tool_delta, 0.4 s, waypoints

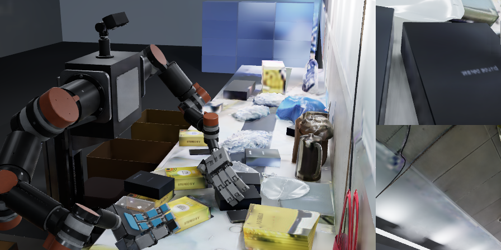R -52 666 1216, 87 -47 12, 3 -19 -98, 140, tips -102 -35 149, -164 -201 127, -133 -217 126, -105 -236 123. L 172 865 1813, 61 79 8, 44 -26 -86, 105, tips -102 42 146, -142 182 139, -111 195 139, -59 171 138. Camera 908, 0 30 95, 100 0 0

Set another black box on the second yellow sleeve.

R500500500500500500501t501500500i500500500m500500500r500500500 L492496492501498500495
